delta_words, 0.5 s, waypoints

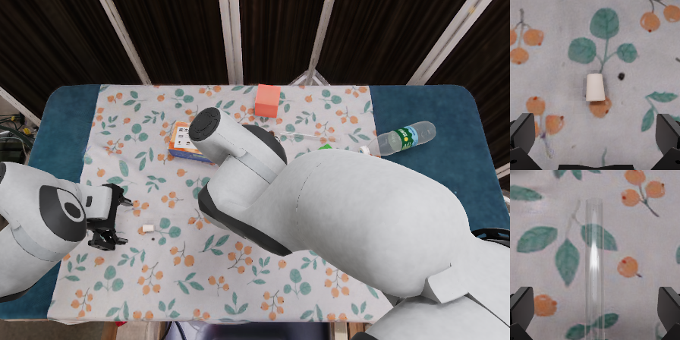R 31 767 264, 37 93 -1, 0 -1 -100, 85. L -324 764 158, 27 96 0, 1 0 -100, 85. Camera 852, 0 93 36, 100 0 0

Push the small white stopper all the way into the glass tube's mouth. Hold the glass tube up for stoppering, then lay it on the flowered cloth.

R right 24 down 64 away 1 tipaway 0 close 41 L right 17 down 66 ccw 2 close 42
